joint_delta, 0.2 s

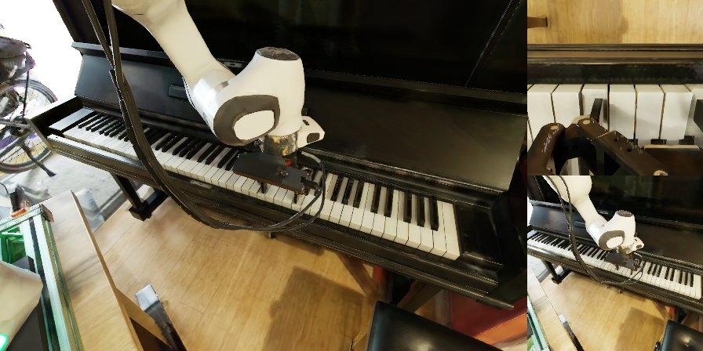R joints -13 35 1 -123 0 159 -36, 546 -117 -3, 0 0 -100, -41 91 0, 84. Camera 268 -412 476, 43 56 -71, 75 -65 -5

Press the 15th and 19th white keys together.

R503503498502498500503499
